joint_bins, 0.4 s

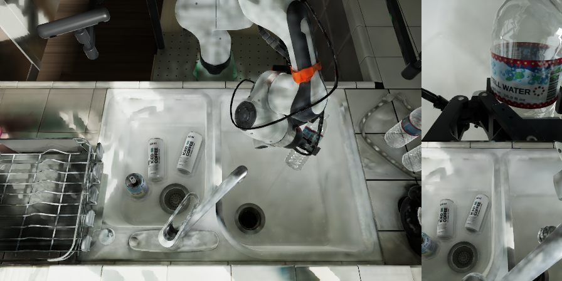R joints 2 -2 25 -147 70 136 12, 356 318 -1, -14 66 -74, 70 59 40, 62. Camera 736 23 839, -41 -2 -91, -5 100 0

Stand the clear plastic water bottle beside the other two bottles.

126 128 130 128 129 128 128 150
